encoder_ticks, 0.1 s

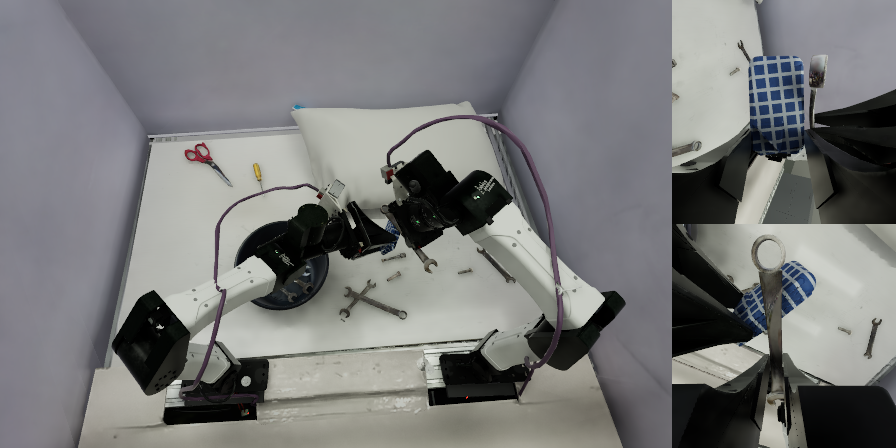R joints 39 85 100 -80 3 7, 226 -120 263, 34 22 -91, 53 -85 0, 14. L joints -46 81 52 12 19 -71, 241 -65 229, 39 -87 -28, -8 -34 94, 52. Camera -111 41 969, 47 -1 -88, -3 -100 -1
2492,3019,3186,1135,2081,2130,14,1520,2972,2637,2183,2260,1238,52

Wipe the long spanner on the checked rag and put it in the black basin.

2492,3012,3182,1103,2075,2133,0,1569,2953,2640,2193,2261,1228,12
